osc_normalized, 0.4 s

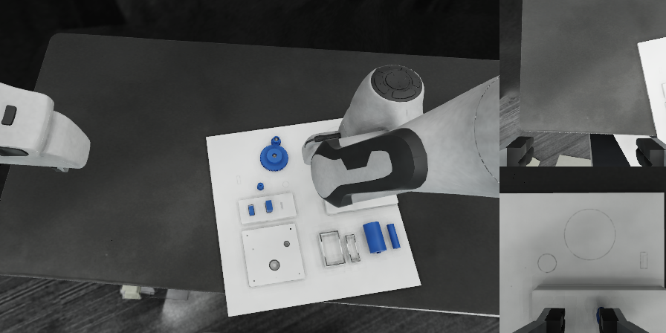R 453 -152 66, 0 0 -100, 18 -98 0, 26. L 329 344 325, 1 1 -100, -3 -100 -1, 78. Camera 150 41 807, 35 1 -94, 3 -100 0

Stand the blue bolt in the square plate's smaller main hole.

[-0.030, -0.081, -0.042, 0.000, 0.000, 0.000, 0.32, 0.000, 0.000, 0.000, 0.000, 0.000, 0.000, -1.00]
